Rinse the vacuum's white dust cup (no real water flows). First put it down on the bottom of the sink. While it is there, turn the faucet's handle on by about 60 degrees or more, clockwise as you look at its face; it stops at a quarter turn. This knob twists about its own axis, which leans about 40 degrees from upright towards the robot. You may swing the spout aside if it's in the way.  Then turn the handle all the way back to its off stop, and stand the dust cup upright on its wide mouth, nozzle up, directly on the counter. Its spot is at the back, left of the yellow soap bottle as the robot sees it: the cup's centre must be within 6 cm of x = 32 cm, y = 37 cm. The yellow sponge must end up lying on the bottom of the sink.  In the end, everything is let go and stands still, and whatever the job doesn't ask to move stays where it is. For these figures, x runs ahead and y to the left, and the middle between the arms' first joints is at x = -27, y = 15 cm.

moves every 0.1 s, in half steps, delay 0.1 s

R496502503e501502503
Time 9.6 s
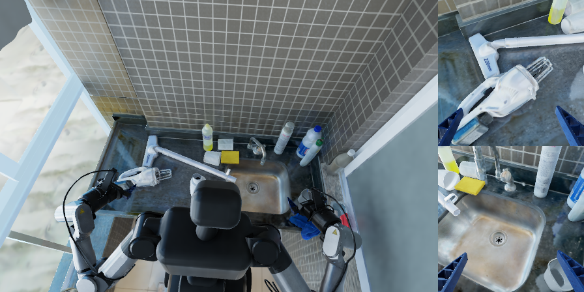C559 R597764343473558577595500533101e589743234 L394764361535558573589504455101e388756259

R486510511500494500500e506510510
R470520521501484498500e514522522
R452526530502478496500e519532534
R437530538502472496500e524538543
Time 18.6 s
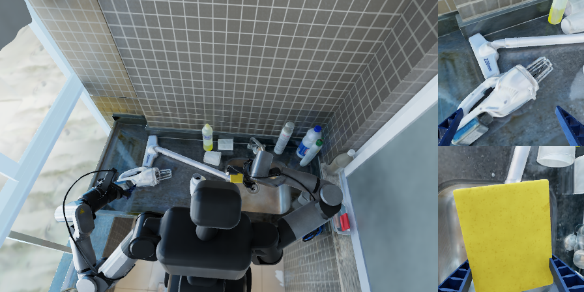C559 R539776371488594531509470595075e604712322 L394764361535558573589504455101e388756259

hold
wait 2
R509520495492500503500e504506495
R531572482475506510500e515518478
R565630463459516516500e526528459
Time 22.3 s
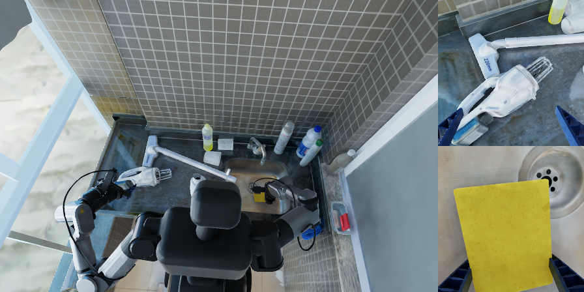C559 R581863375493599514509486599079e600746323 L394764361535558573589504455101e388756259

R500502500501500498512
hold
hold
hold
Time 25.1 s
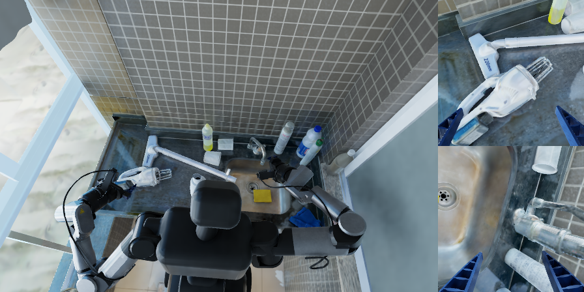C559 R571778388480576562478435573067e613702290 L394764361535558573589504455101e388756259

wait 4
R489500495
R478502491498502499500
R475500492
R470496497
R470498499501496498500
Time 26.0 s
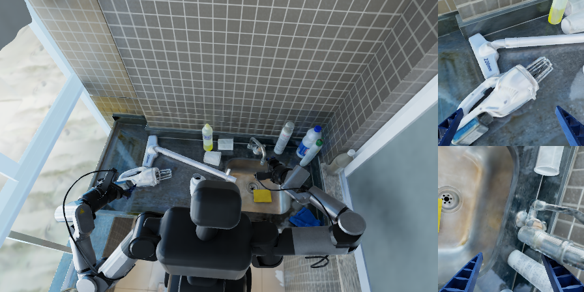C559 R568778386482577561479436574067e613702291 L394764361535558573589504455101e388756259

R471498499
R470496499
R468496498502496501500
R468496498502494501500
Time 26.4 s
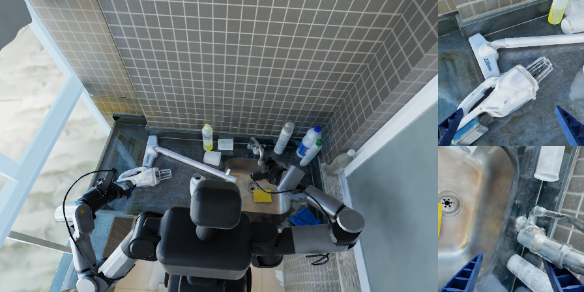C559 R564778386482577561478437574067e613703293 L394764361535558573589504455101e388756259

R470498501
R468498502
R468498502500496500500
R468496502500494500500
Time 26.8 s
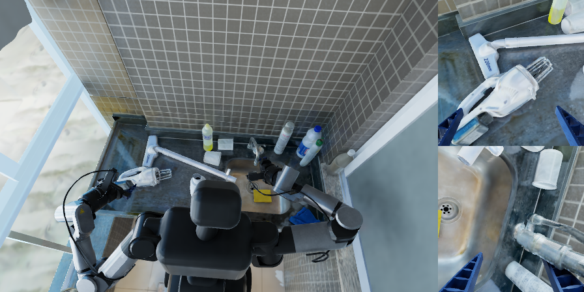C559 R559778386481577560477437574067e613704296 L394764361535558573589504455101e388756259

R468496502
R470496501
R469496505503496499500
R466496506
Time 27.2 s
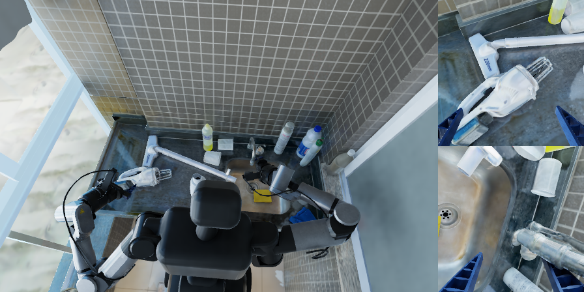C559 R554778386480577560476437574067e612706300 L394764361535558573589504455101e388756259

R469498505502494501500
R471498506
R469498509
R471496508
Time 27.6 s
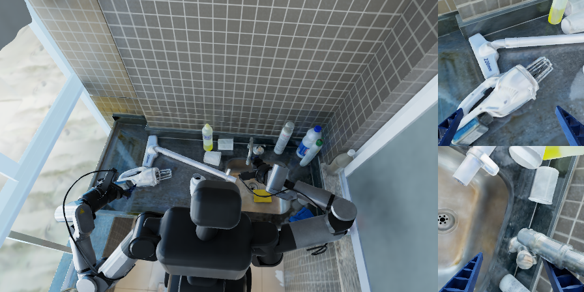C559 R548778387479577560475437573067e611708305 L394764361535558573589504455101e388756259

R471496508500496500500
R469496509
R471496508502496501500
R472496511
